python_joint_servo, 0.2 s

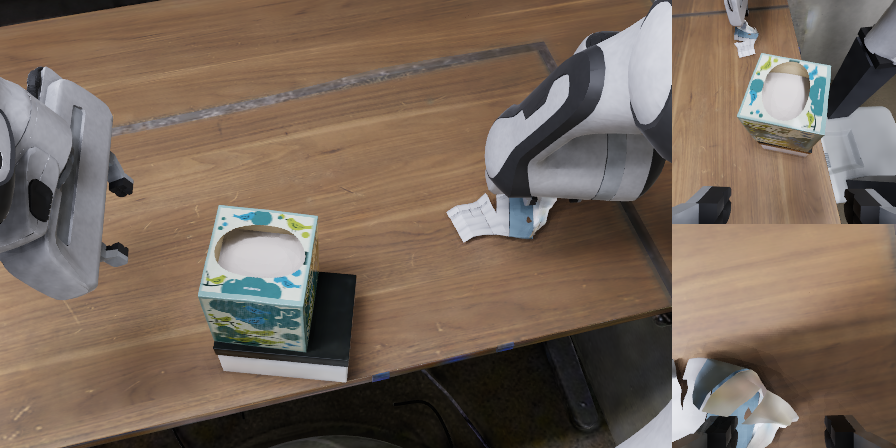R joints -20 27 1 -135 -1 162 37, 469 -414 43, -2 0 -100, -17 -98 0, 49. L joints -46 -20 36 -146 -17 129 145, 411 126 295, -7 -42 -91, -99 17 0, 64. Camera 6 13 902, 49 -13 -86, -25 -97 0
right.servo_j([-0.351, 0.472, 0.011, -2.364, -0.021, 2.821, 0.641])
right.gripper.move(0.049)
left.servo_j([-0.796, -0.347, 0.630, -2.550, -0.304, 2.254, 2.528])
left.gripper.move(0.064)

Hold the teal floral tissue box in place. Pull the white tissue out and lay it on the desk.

right.servo_j([-0.361, 0.358, 0.014, -2.389, -0.024, 2.743, 0.619])
right.gripper.move(0.050)
